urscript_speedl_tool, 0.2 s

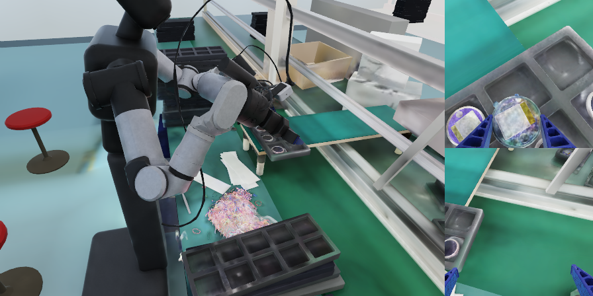R 196 441 699, 72 57 39, 49 -2 -87, 103. L 228 581 994, 69 68 -25, -33 -1 -94, 45. Camera 787, 0 58 82, 100 0 0

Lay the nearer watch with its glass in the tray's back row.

speedl(in_tool([0.000, 0.000, 0.000, 0.00, 0.00, 0.00]), a=5) # right
rq_move(0) # right
speedl(in_tool([0.029, 0.013, 0.111, -0.01, -0.01, 0.00]), a=5) # left
rq_move(255) # left
